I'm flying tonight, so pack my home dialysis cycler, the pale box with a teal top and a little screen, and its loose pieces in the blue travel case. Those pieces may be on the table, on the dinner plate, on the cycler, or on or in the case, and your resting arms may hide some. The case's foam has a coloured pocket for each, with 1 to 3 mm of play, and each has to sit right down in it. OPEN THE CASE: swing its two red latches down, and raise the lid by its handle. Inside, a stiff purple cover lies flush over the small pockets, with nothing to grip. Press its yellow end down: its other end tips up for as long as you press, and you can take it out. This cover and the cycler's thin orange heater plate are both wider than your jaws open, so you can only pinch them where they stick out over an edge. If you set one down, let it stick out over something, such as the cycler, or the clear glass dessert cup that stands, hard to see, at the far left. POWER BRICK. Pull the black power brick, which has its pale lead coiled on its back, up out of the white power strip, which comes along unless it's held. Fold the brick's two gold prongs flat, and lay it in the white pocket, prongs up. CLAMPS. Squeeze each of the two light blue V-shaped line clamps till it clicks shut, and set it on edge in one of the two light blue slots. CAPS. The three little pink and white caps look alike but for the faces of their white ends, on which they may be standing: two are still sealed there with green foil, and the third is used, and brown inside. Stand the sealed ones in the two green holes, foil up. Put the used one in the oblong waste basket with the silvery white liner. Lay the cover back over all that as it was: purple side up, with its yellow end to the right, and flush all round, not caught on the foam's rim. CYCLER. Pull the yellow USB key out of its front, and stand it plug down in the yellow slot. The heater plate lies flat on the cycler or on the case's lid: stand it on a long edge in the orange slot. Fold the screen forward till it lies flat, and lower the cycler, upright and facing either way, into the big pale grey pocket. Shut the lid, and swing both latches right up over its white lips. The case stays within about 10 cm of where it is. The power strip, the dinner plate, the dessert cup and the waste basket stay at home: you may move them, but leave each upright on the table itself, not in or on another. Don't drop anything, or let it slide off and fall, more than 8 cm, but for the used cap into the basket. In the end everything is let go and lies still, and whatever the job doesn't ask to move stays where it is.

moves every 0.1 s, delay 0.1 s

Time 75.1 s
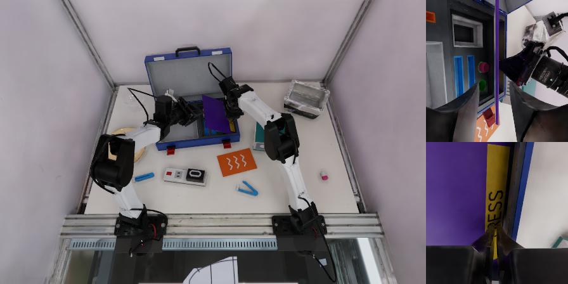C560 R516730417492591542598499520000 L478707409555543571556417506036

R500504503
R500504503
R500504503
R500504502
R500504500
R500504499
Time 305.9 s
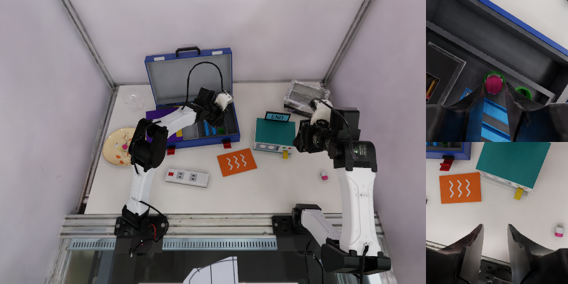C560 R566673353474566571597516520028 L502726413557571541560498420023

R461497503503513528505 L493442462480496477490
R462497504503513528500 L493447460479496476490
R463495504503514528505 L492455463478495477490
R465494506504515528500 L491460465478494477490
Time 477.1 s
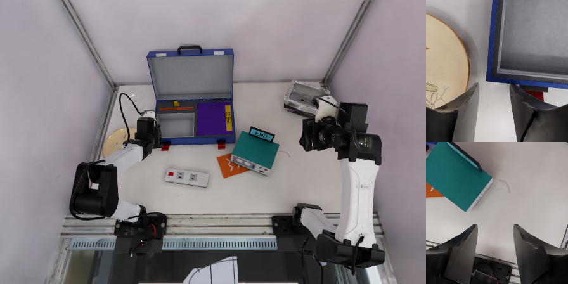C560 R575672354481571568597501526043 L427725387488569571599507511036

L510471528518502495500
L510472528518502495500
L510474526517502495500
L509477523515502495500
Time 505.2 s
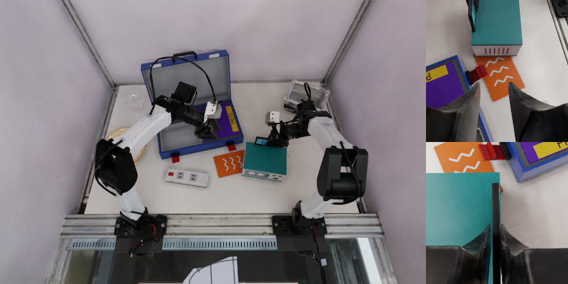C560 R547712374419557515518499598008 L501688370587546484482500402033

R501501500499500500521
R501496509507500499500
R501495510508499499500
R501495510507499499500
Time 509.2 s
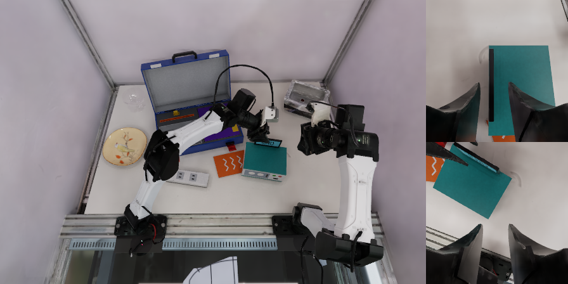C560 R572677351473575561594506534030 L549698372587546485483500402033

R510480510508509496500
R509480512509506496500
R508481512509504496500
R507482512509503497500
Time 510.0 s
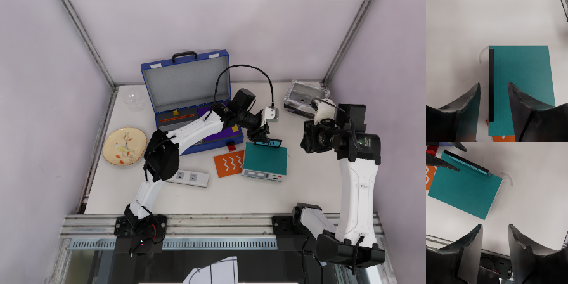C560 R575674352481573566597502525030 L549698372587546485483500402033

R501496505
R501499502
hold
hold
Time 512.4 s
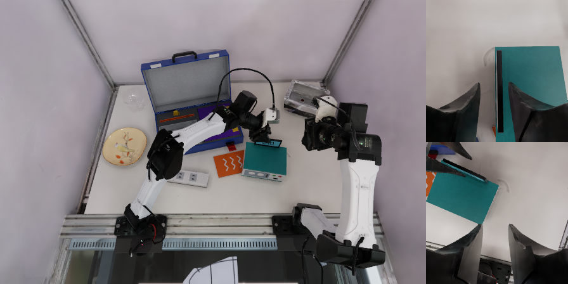C560 R575672354482571568597500525030 L552702375588545486483503402033

L500532495498500504500
L500529495498500504500
L500526495498500504500
L500523495498500504500
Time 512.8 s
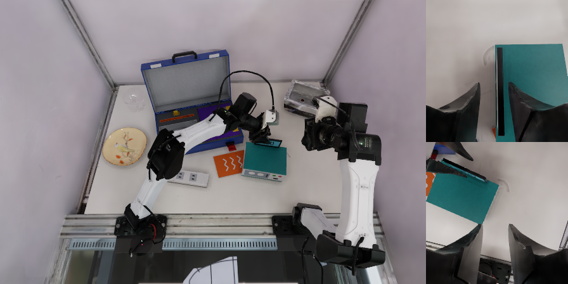C560 R575672354482571568597500525030 L552705375588545486483503402033

L500524494498500504500
L499522495498500504500
L499516497498500503500
L500506499
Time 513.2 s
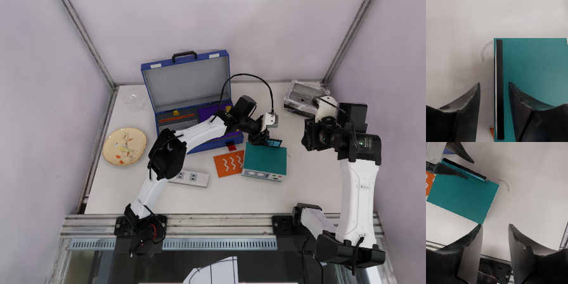C560 R575672354482571568597501525030 L551710374587547485483500401033

L501498499
L501496499
L501496499
L501496499
L501496499
L501496499
L500496500
L500496500
L500496500
L500496500
L500496500501500500468
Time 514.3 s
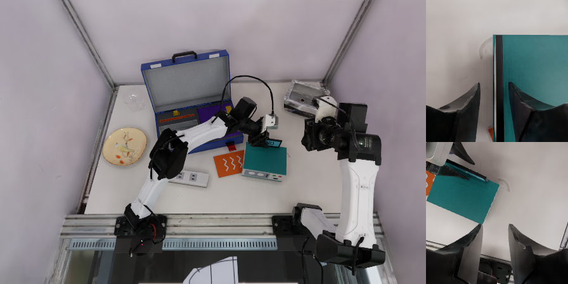C560 R575672354482571568597501525030 L551712374586548485483500401033

L500496500501500500468
L500496500501500500481
L500496502501499500495
L500496502500499500494
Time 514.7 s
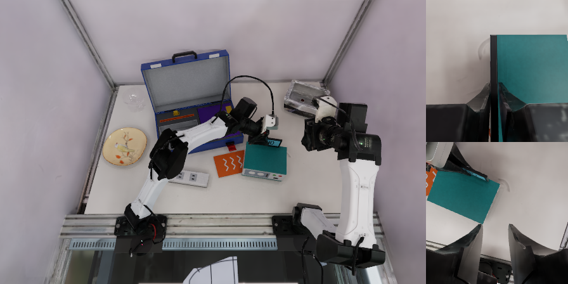C560 R575672354482571568597501525030 L551712373586548484482500402007

L500496502500499500494
L500496502
L500496502
L500497502
L500497502
L500497502
L500497501
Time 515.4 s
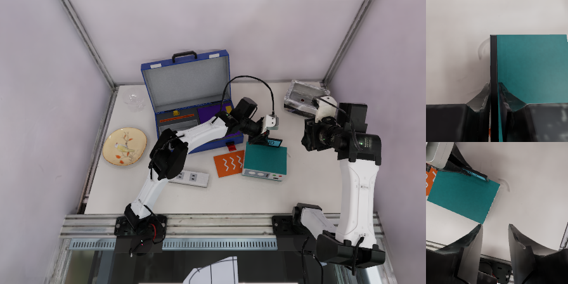C560 R575672354482571568597501525030 L552711373586548484482500402007

L501497500
L501497500
L501497500
L501497500
L501498499
L501498500
L501498500
L501498500
L501498500
L501498500
L501498500
L501498500
L501498500
L501498500
L500485498
L498472496
L497459494
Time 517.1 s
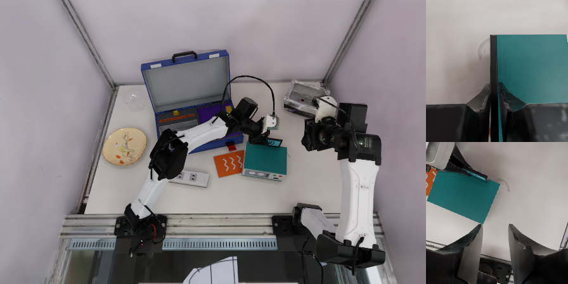C560 R575672354482571568597501525030 L551711373585550485483500401007

L498448491500501497494
L498439489501502496494
L497433487501502495494
L493430489501502495494
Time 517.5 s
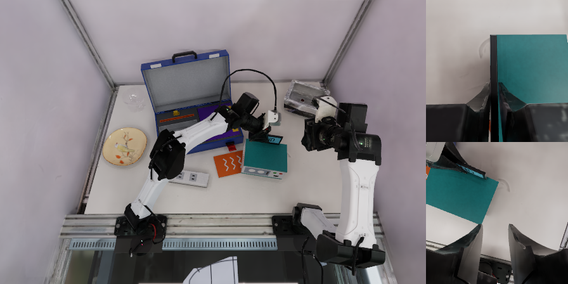C560 R575672354482571568597501525030 L551704374584552486484498401007

L489429490501501495494
L476437495502500494494
L465447497502499494494
L463458500502498494494
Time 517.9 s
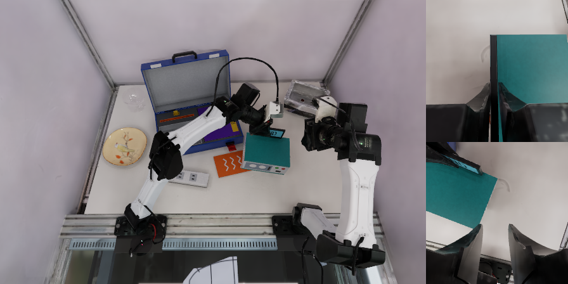C560 R575672354482571568597501525030 L549692373585551487485500401007

L457463505502498494494
L456467507503498493494
L461472505504500493494
L460473504505501492494
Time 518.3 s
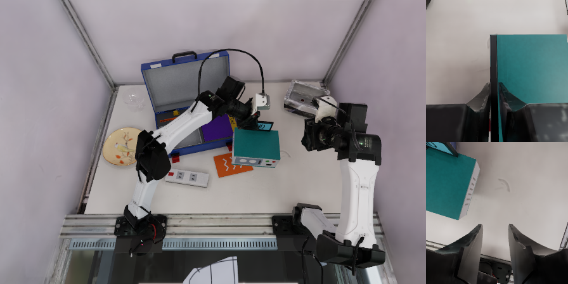C560 R575672354482571568597501525030 L536686377585552493493499400007

L461470504506502491494
L465470501506503490494
L464469502506503489494
L463471502507503489494
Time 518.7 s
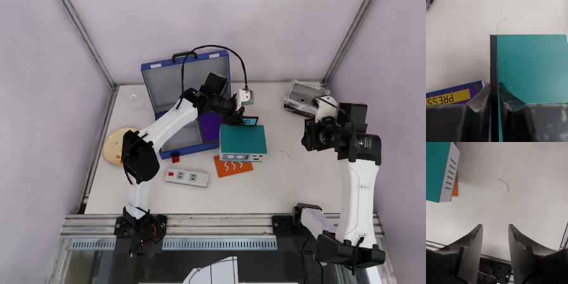C560 R575672354482571568597501525030 L523685382585552500500500400007

L467474500506504489494
L465476501507504489494
L464477502507504489494
L468479499507505489494
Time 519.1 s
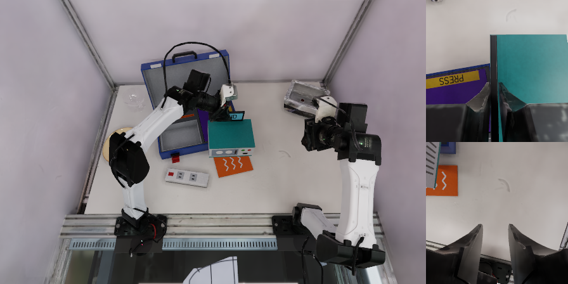C560 R575672354482571568597501525030 L511683386586550505505502400007

L467479500507504489494
L466479500507504489494
L470480499507505490494
L467481500507505490494
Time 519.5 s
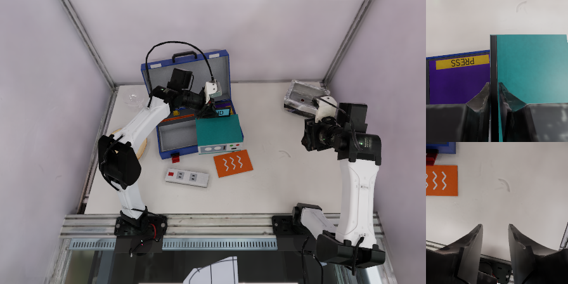C560 R575672354482571568597501525030 L498682391587548511510504401007

L466483500507505490494
L468486496506505491494
L467489495505505491494
L466490495505505491494
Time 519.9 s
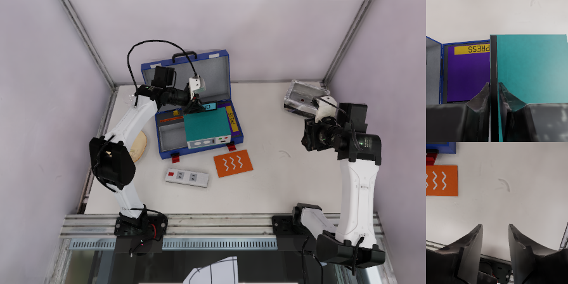C560 R575672354482571568597501525030 L485681397587545518516509402007

L470490492504506491494
L468492493503505491494
L468494493504505491494
L473495491503506491494
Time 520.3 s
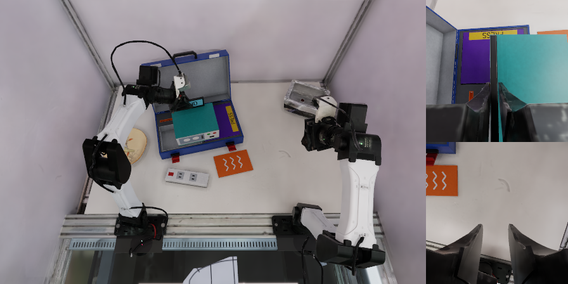C560 R575672354482571568597501525030 L473681401587543524521512403007

L473497491503506491494
L474498491503506491494
L477499491502507490494
L479502492501506490494
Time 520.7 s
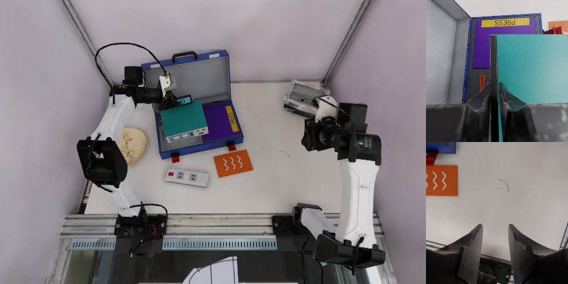C560 R575672354482571568597501525030 L460681404586541529525516404007

L483503493500507490494
L488504493500507490494
L493504493499507490494
L500504492500508490494
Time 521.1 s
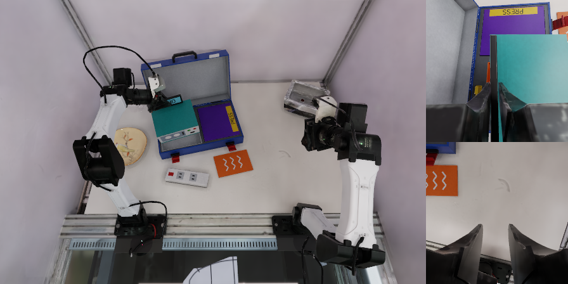C560 R575672354482571568597501525030 L451684406586540532527517405007

L506502490501508490494
L510503489500509489494
L512503488499509489494
L512506488499508489494
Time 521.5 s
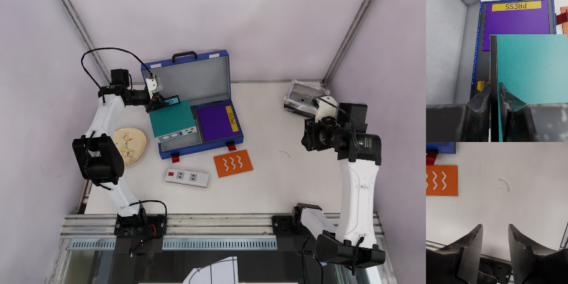C560 R575672354482571568597501525030 L449685407586540532527518405007

L511509488498508489494
L510511489498507490494
L510508490499507490494
L510505490500507490494
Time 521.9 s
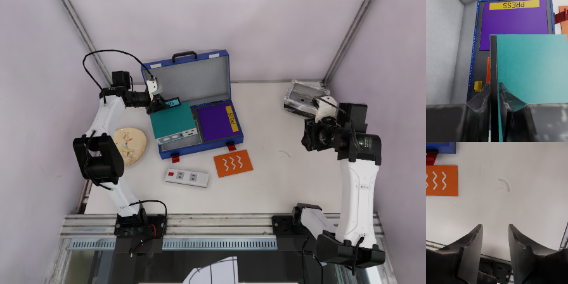C560 R575672354482571568597501525030 L449687406586540531527517405007

L510503490500507490494
L510501490500507490494
L510500490500507490494
L510500490499507490494
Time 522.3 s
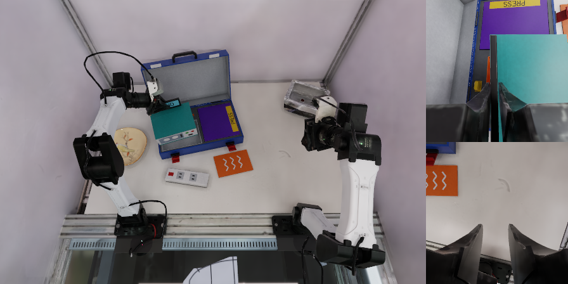C560 R575672354482571568597501525030 L449688406586540532527517405007

L510499490499507490494
L509496491500506491494
L508494493500505492494
L506494495500504494494
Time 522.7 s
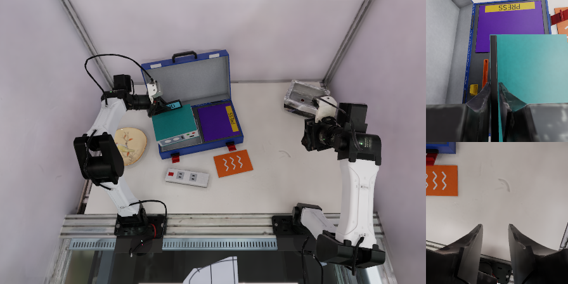C560 R575672354482571568597501525030 L451690405589537529525516404007

L505493497500503496494
L503495498500502497494
L501497499
hold
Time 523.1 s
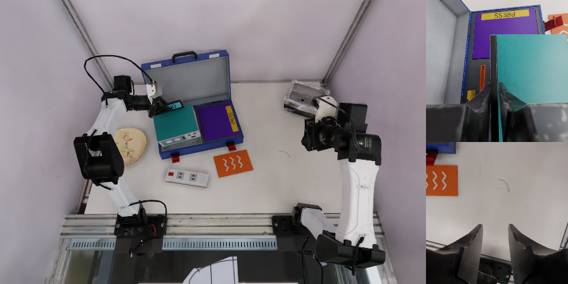C560 R575672354482571568597501525030 L452689404591532526522515404007

hold
hold
hold
hold
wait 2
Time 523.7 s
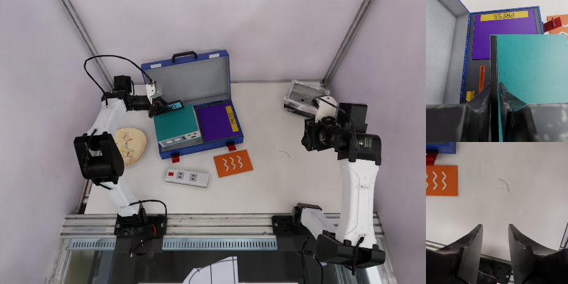C560 R575672354482571568597501525030 L452689404591532526522514404007

hold
L500498501
hold
hold
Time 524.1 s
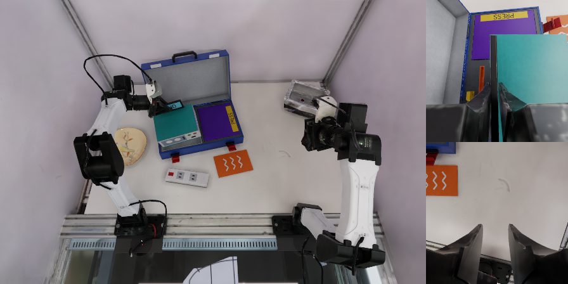C560 R575672354482571568597501525030 L452688404591532526522514404007

hold
L499500501
L499499501499500501494
L498498502
L498498501498501501494
L498504500
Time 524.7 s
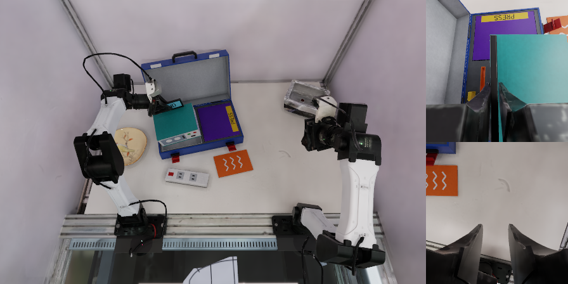C560 R575672354482571568597501525030 L452687404591532526522514404007

L499509499
L499511497
L499509497
L500509497
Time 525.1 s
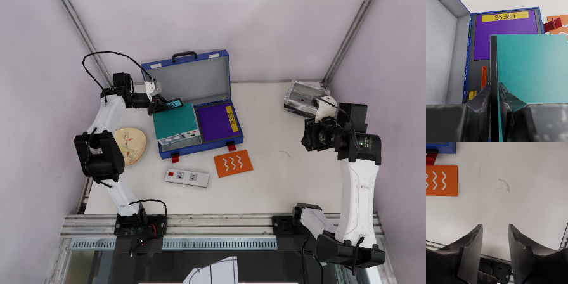C560 R575672354482571568597501525030 L452687405591532525521514403007

L500509497
L500509497
L500509497
L499508497
L500508497
L500507497
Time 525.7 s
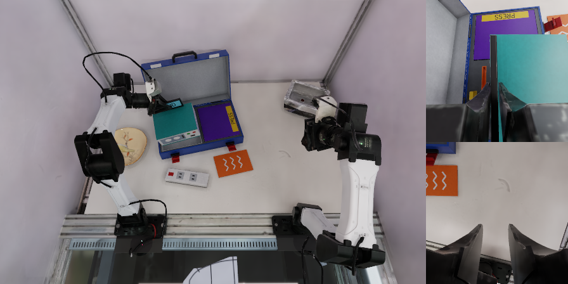C560 R575672354482571568597501525030 L452688405591533525521515403007

L500506498
L499503499
hold
hold
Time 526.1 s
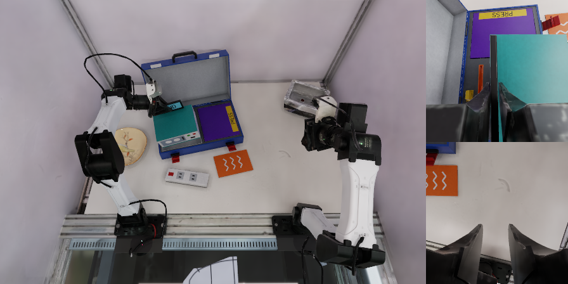C560 R575672354482571568597501525030 L452689404591533524521513403007

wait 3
L500502500
L500505500
L500508499
L500510500501499499494
L499511501
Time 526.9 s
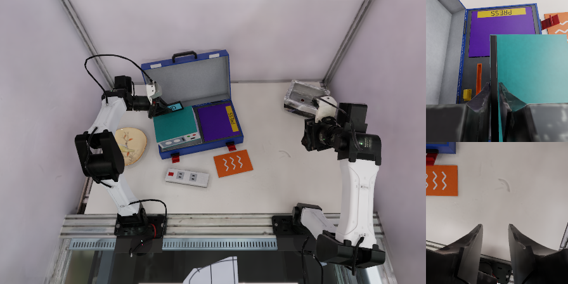C560 R575672354482571568597501525030 L452691403591533524521511403007

L499510503
L499504503
L500503501
L500502498
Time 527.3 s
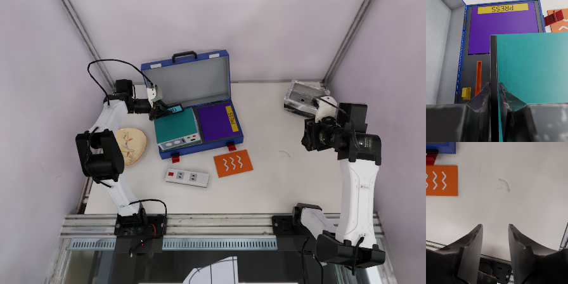C560 R575672354482571568597501525030 L451695404591533525522513403007

L499501496
L498500494
L497500491
L497500490
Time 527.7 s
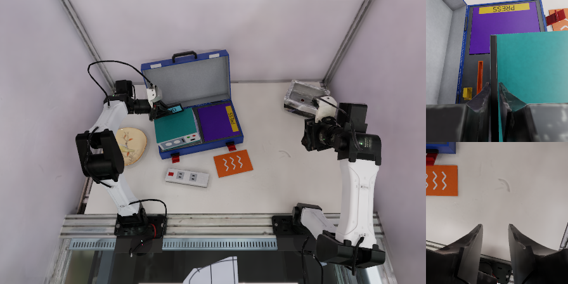C560 R575672354482571568597501525030 L451695404591532525522514403007

L496501488
L497504488
L497507489
L497511491497499502494
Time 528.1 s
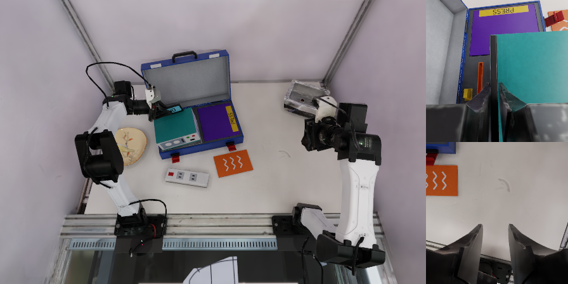C560 R575672354482571568597501525030 L451694404592529525521516404007

L497514492496499503494
L498517494495499503494
L499520495495499503494
L501523498492499504494
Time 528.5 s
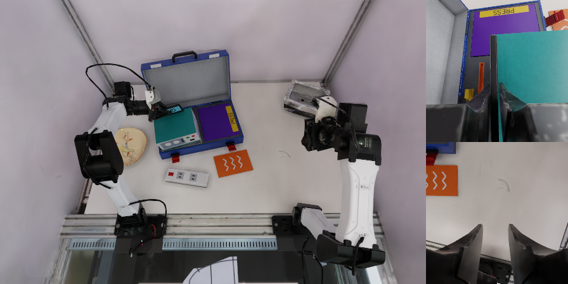C560 R575672354482571568597501525030 L451695403592529525521517404007

L503525502490499506494
L505524505487499507494
L506528507485499508494
L505531508484498510494
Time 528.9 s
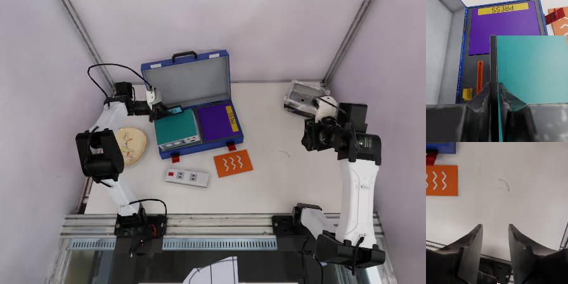C560 R575672354482571568597501525030 L451696404592530524520515403007

L504533507484498511494
L500531505486497511494
L497531504487497511494
L497531503488497511494
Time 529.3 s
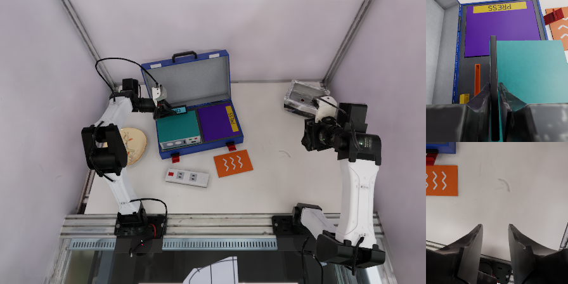C560 R575672354482571568597501525030 L455699407592533519517509402008

L497532504487496512494
L496530505489496512494
L497520504492497511494
L496510503494497509494
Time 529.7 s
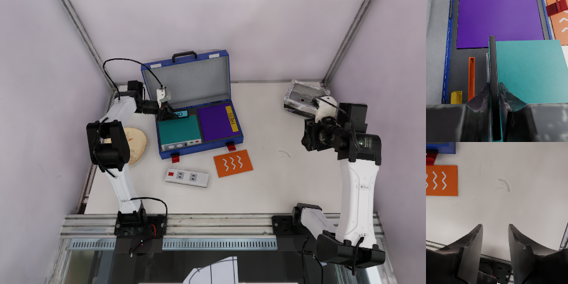C560 R575672354482571568597501525030 L455706408591538516517501402008

L496508502495497508494
L496508501496497508494
L496507501496497508494
L496507501496497508494
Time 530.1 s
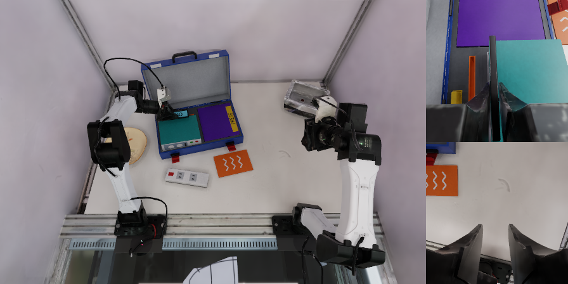C560 R575672354482571568597501525030 L455707408591539516518500402008

L496507501496497508494
L496507501496497508494
L495507501497497508494
L495507501497498507494
L495507500497498505494
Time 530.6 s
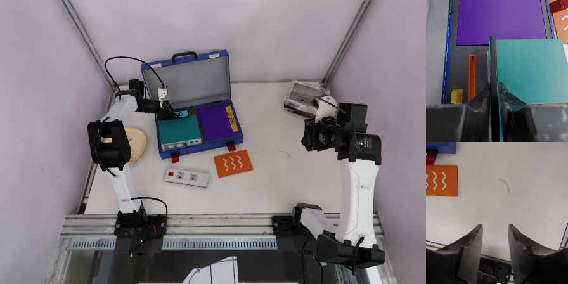C560 R575672354482571568597501525030 L455707408589542517518500402008

L496507500498499504494
L496506499498499502494
L497506499
L497506499
